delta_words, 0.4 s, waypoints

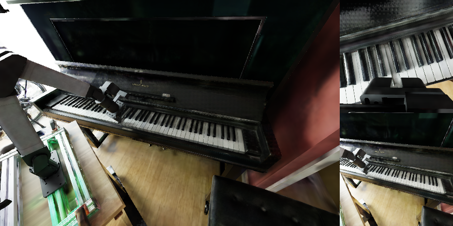R -323 530 492, 20 92 33, 85 0 -53, 0. Camera 537, -3 69 72, 100 4 0

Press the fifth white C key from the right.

R left 59 up 50 away 25 tipaway 8 ccw 11 tipright 4
